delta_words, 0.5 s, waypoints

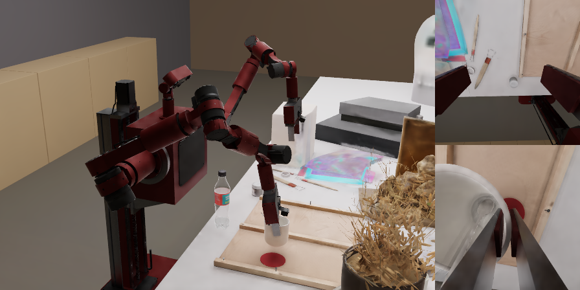R 203 845 1455, 20 98 -3, -14 0 -99, 7. L 329 667 1961, 9 100 -3, -36 1 -93, 92. Base. Head 1 47. Camera 962, 0 34 94, 100 0 0

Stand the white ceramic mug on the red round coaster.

R left 15 down 24 near 43 tipaway 0 close 7 L tipaway 0 open 1 B500500499
